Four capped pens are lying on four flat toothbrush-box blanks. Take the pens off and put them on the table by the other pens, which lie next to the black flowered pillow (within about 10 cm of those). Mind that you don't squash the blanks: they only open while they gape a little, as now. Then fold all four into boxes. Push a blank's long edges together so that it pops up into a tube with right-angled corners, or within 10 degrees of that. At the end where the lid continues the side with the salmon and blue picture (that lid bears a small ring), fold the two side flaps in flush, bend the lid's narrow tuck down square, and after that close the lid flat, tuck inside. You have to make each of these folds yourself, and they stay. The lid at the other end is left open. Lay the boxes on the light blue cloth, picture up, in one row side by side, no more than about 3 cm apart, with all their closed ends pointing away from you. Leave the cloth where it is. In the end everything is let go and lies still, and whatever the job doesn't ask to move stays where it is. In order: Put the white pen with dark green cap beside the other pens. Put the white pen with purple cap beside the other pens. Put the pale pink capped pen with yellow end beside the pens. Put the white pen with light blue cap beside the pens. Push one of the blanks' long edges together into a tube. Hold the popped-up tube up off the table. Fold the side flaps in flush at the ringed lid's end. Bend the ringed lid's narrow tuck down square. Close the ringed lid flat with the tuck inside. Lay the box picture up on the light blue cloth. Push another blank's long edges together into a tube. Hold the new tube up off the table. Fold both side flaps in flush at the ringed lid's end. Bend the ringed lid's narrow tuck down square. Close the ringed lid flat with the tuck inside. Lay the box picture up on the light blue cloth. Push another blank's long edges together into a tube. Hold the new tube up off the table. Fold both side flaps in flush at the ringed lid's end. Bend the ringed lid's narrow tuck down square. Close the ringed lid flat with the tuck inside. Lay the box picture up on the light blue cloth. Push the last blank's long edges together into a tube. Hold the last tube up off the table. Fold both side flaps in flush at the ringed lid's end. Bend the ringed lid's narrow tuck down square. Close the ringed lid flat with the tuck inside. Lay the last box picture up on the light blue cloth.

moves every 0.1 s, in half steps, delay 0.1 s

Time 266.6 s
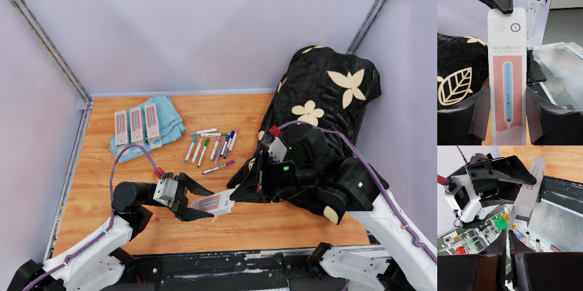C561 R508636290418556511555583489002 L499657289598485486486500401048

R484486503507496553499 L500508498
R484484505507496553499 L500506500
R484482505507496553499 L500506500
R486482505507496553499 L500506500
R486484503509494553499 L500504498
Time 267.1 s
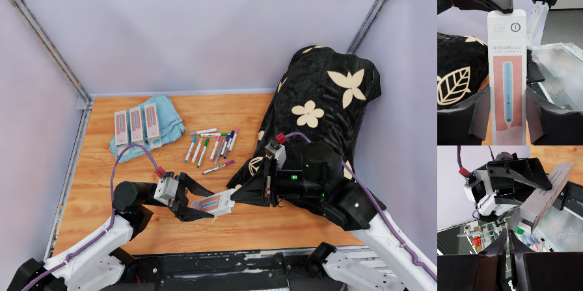C561 R508637291406530514529595492002 L500657289598485486485498401048

R486486503509494553499 L500504498
R488490501510494551499
R490492501508494547499
R492494501508496541499
R494496501509496535499
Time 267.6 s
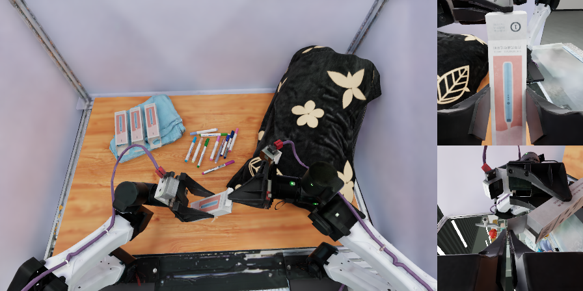C561 R506637291401502515501600495001 L500658289598485486485497401048

R496498500507498529499
R494500499506498523499
R496500500505498514500
R496500500503500508499
hold
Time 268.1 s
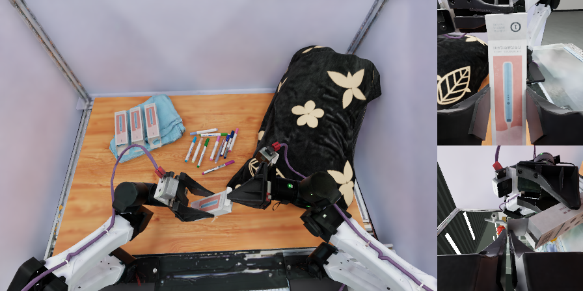C561 R506636291402488514488599498001 L500658289598485486486498401048

R498504500
R498504500
R498506502 L500504500
R498506502500500502516 L500504500
R500506502500500500516
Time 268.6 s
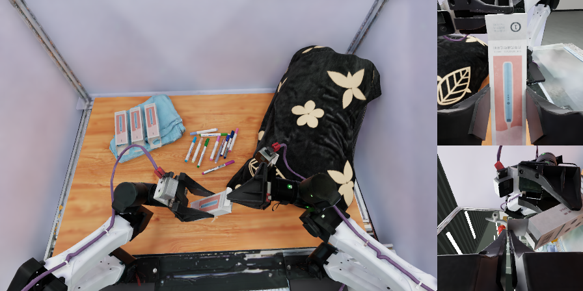C561 R506636291402486513486599499002 L499657289598485486486498401048

R500506502500500500513
R498512504
R498512504494500495500
R498512504494500495500
R500510504494500495500
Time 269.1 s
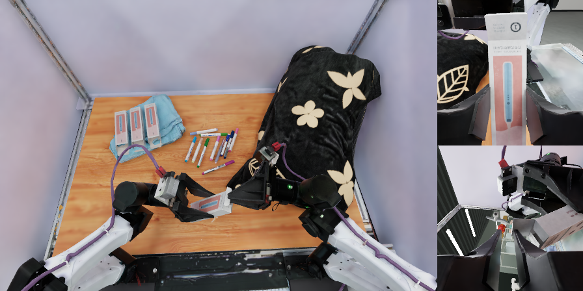C561 R506635291402484513484599501016 L499658289598486486485496401048

R508514503494500495500
R516516501494500495500
R524516498
R533508495
R525500494
R514500495
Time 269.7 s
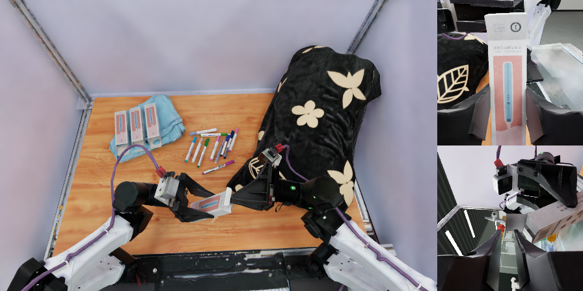C561 R509637291402485513485599500016 L499658289598486486485496401048

R504502496
R502504500
R502504500
R502504502
R502504502
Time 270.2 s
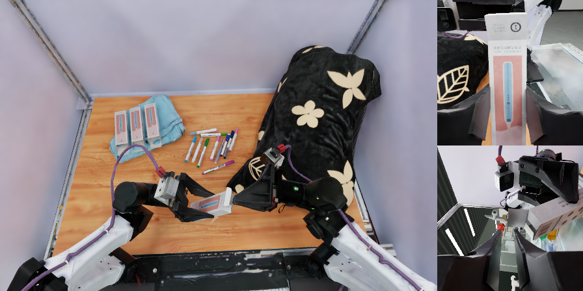C561 R509637290402485512485599500016 L499658289598485486485497401048

hold
hold
hold
hold
hold
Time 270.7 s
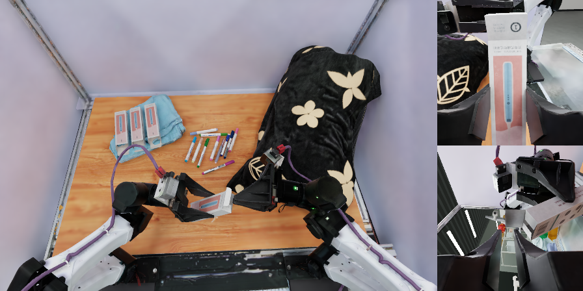C561 R510638290402486513486599498016 L499658289598485486485497401048

hold
R500490500500500496493
R496480500501502492493
R490470501500502482486
R484456501502502476491
R476460502503500462500
R465484505499500448500
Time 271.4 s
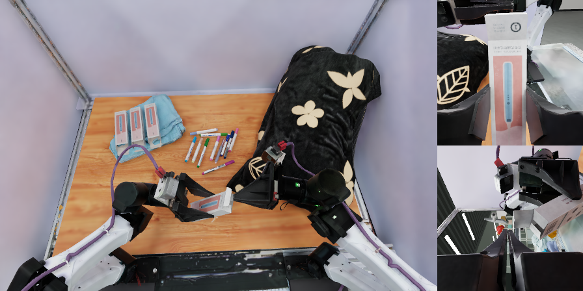C561 R509634290401492513492600496000 L499658289598485486485497401048

R461512511494502435500
R461540515489504425500
R473558512489504423500
R485562507491504425500
R506554499497502444500
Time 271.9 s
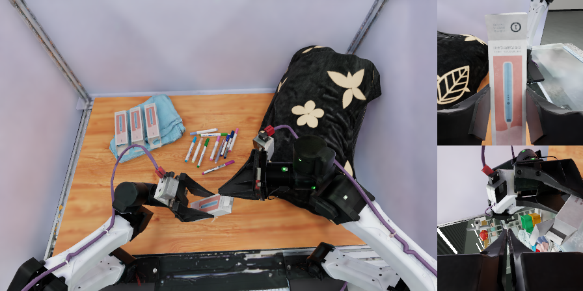C561 R501630292404527510526596491000 L499658289598485486485497401048

R521546494500502460500
R529540493502500474500
R529524493505500486500
R527514494508498495500
R527514494508498497500
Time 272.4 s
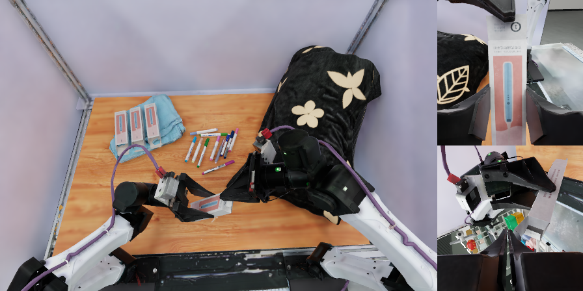C561 R503637291412547509546588487000 L500658289598486486485497401048

R523520494506498497500
R517524493504496498500
R508526495504496498500
R502526496504494500500
R496516498508494503500
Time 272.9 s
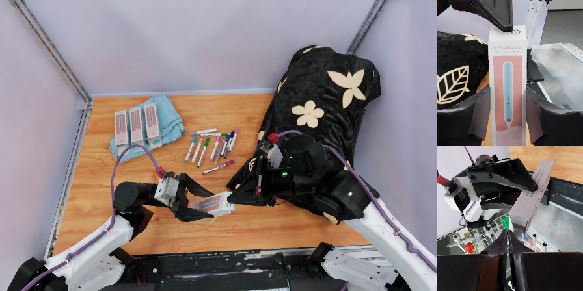C561 R507642291414549511548587486000 L500658289598486486485497401048

R492512499508494505500
R492504499510494505500
R490498499510494505500
R492498499508496503500
R492498501508496503500
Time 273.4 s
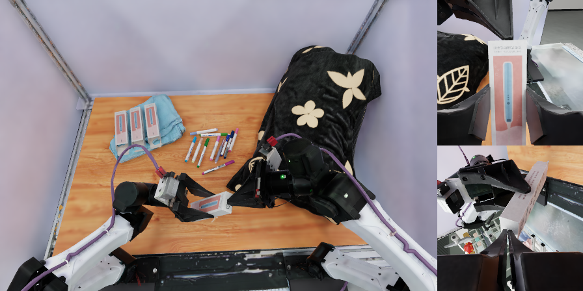C561 R507645290414549511548587486000 L500658289598486486485497401048

R494500501508496503500
R494500501508496503500
R504486500508496503500
R512474499506496503500
R512474499506496503500
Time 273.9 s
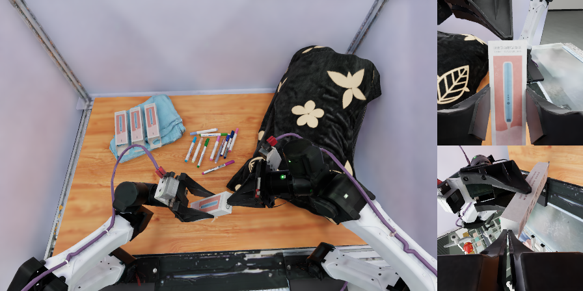C561 R507645291413549511547587487000 L500658289598486486485497401048

R510474497506496503500
R505476492506494503500
R503478492506494503500
R501476492506496503500
R501476494506496505500
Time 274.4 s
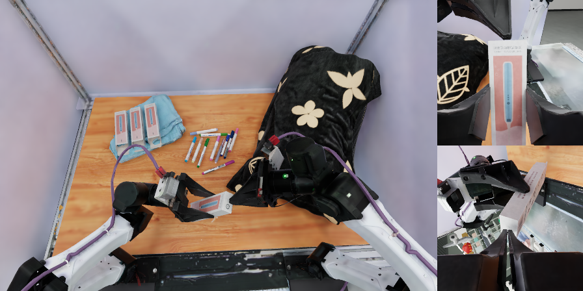C561 R508644291414549511548587487000 L500658289598486486485497401048

R498482496504496504500
R500490498
R500496498
hold
hold
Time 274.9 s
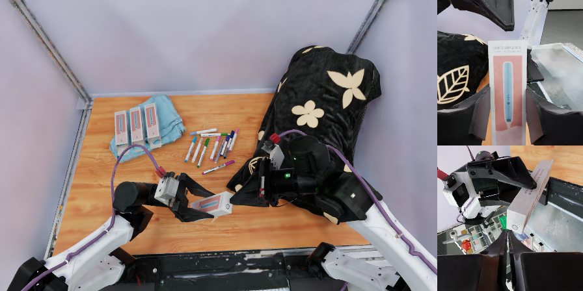C561 R508641290412547510546588491000 L500658289598486486485497401048

hold
hold
R502500500500500498514 L487500513502492504490
R504500500500500500507 L476500526501484508490
R508496499500500500518 L457506554501470516490
R514494499500500500510 L445512577500460524490
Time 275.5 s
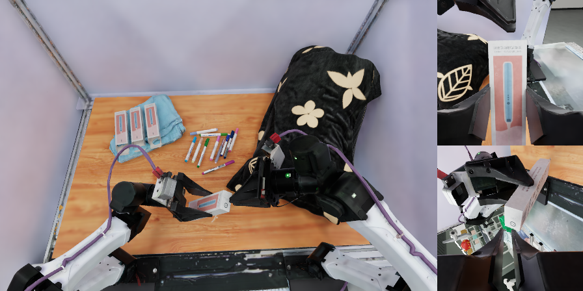C561 R509641290412547510546588491009 L497657290599487490490499401048

R518492496500500500525 L434526609493446532490
R521488494500500500515 L427542626487438537490
R523486490500500500525 L423560640478432542490
R523486490500498500515 L421572642474430542490
R523486488500498500525 L423578644470430542490
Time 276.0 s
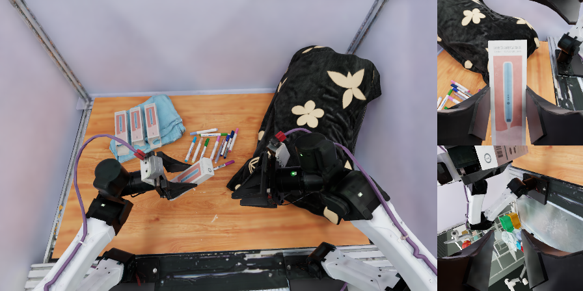C561 R511640291413548511547588490042 L484656312596501527527502404048

R523488488500498500515 L423582644470428542490
R521490488500498500520 L423576646468428539490
R519492488500498500511 L423568648471426536490
R515494489500498500512 L420566650471424534490
R511494491500496500506 L420564650469422529490
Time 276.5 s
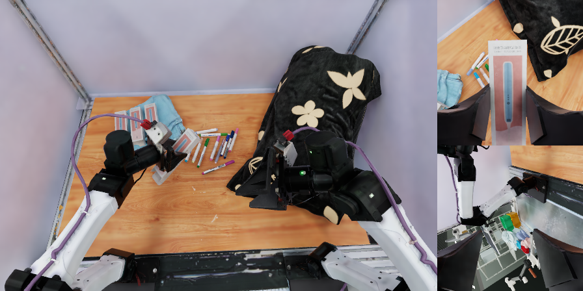C561 R515638290413548511547588490072 L472669340572530563567498425048

R509496491500498500509 L425564646468422525490
R509494493500498500506 L427562644466422521490
R507498493 L434568639465422515490
R505498494 L438572633463422511490
R503498494 L443580625461422507490
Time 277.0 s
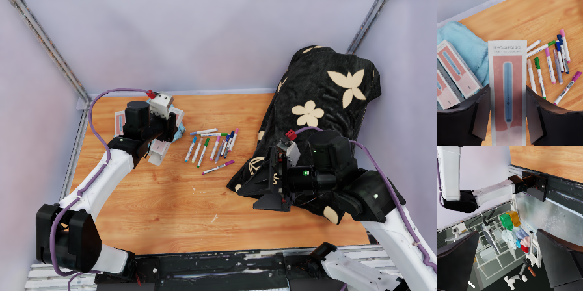C561 R517637290413548511547588490082 L458681370530553579593501464048

R503498494 L445586620459420504490
R503498494 L451590602462426501490
R502498496 L457592582464430497490
R502498496 L463588555468444495490
L471578538474456496490
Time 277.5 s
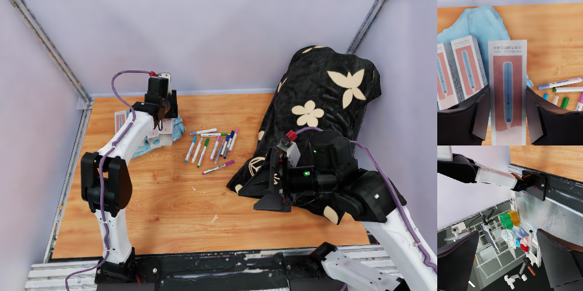C561 R517637289413548510547588490082 L450695395494569572600501506048

L478564520480472496490
L479550512486482497490
L481548514492488497490
L482550522496492498490
L485552529498494498490
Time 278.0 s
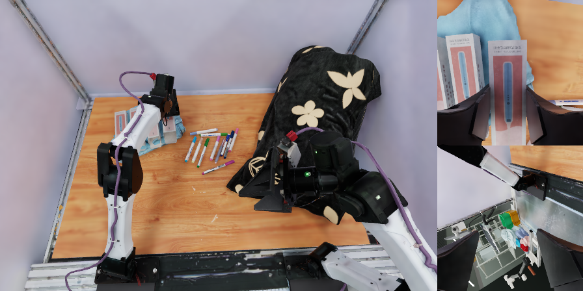C561 R517637289413548510547588490082 L448705400485575564598502520048

L487552533
L491542529
L494528524504498496490
L496514520504498496490
L496508518505498494490
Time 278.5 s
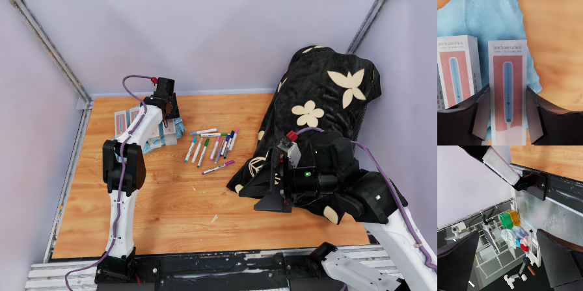C561 R517637289413548510547588490082 L446713402484577562598504521048

L497508514504498496490
L497510514
L497510514
L497510512
L497512510
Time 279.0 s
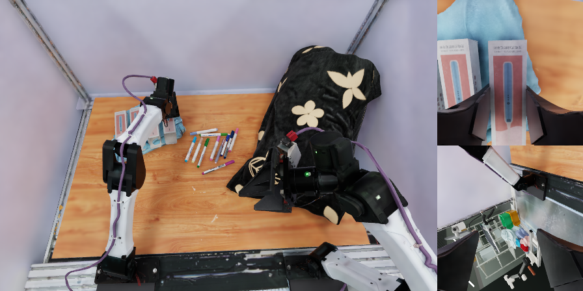C561 R517637289413548510547588490082 L446712403484576563598503521048

L499510506
L502506504
L504506500
L504506500
L504506498
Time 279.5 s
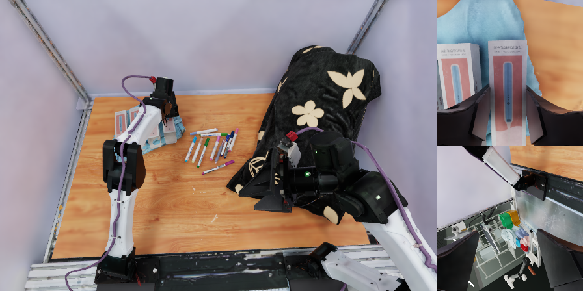C561 R517637289413548510547588490082 L445713404484575564597502522048

L504506498
L504506496
L502506496
L502504496
L502504496
L502504496
L502504496
L502504496
L502504496
L500504498
L500504496
L502504498
L500504498
L500506498
L500508498
L500508498498500500514
L500508498498500500511
L500506498498500500509
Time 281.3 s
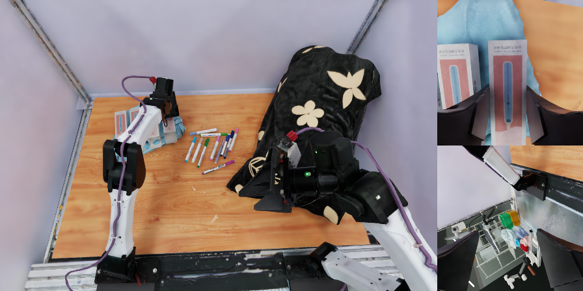C561 R517637289413548510547588490082 L446714404485576564598501522054

L498494498
L498488500
L498488500
L499476494
L499462490
L504438472
L508416457
L509388439
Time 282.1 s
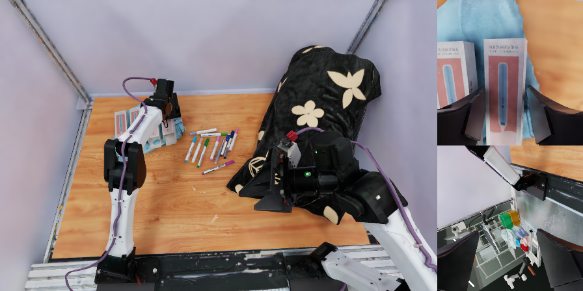C561 R517637289413548510547588490082 L446715403485577562598501522059

L514368431
L513376443508500501500
L508398455508498501500
L492418453510496503500
L482428448510496505500
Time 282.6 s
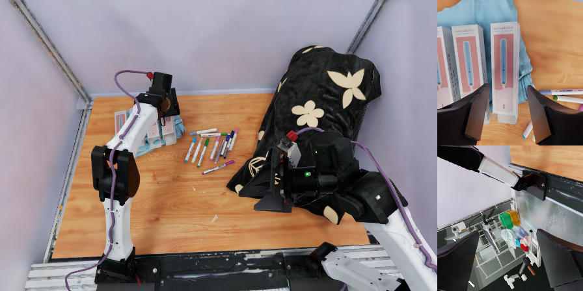C561 R517637289413548510547588490082 L448698395487576564598500521059

L472416435515496507500
L463384439529494509500
L457366438537494509500
L453358444543494510500
L458372448543496510500
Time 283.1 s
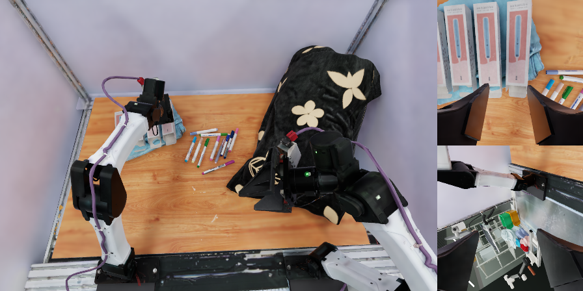C561 R517637289413548510547588490082 L444689380484574566597501522059

L464392449539496511500
L473426467529496511500
L481450488521496508500
L486466505515496507500
L488480505509498507500
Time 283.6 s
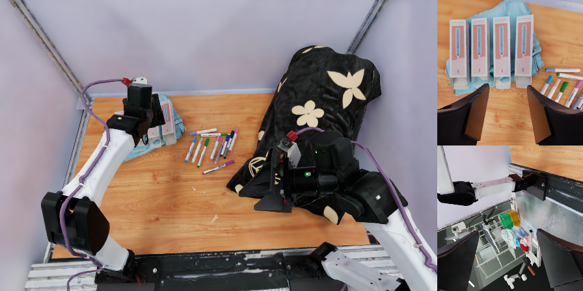C561 R517637289413548510547588490082 L440675372482563576597499523059

L488480503509498507500
L490480503509498507500
L492482501508498505500
L494480501508498503500
L496480500506498501500
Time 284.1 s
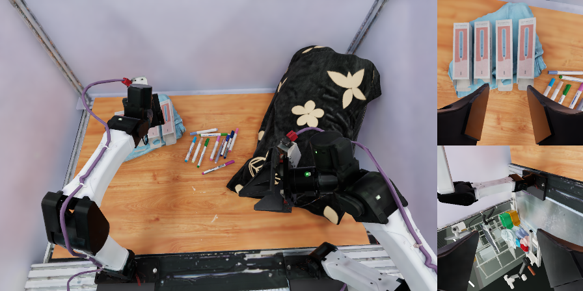C561 R517637289413548510547588490082 L439675373480561577597501524059

L498486500
L500494500
hold
L502506500
L502506500
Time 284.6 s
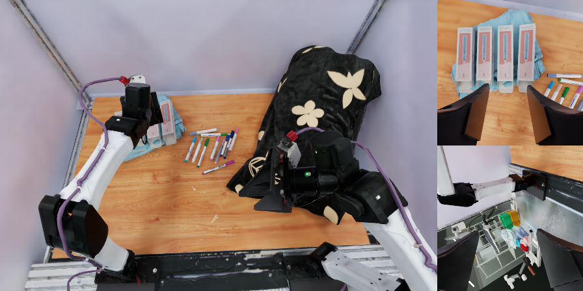C561 R517637289413548510547588490082 L438672373479559578597501525059

L502504500
L502506500
L502504500
L502504500
L500504500
L502504500
L502504500
L502504500
L500504500
L500504500
L502504500
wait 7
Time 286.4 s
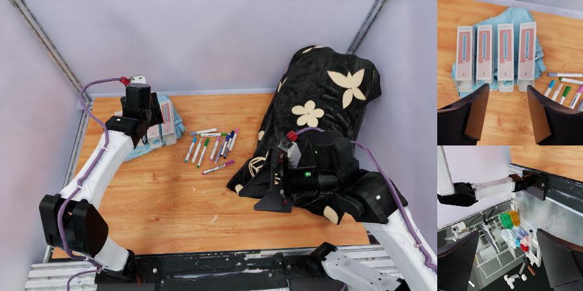C561 R517637289413548510547588490082 L438673372479559578597501525059

hold
hold
hold
hold
hold
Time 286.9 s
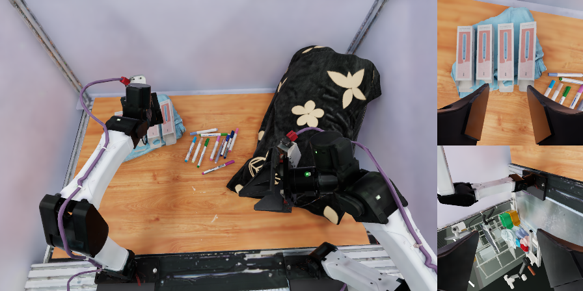C561 R517637289413548510547588490082 L438673372479560578597501525059

done
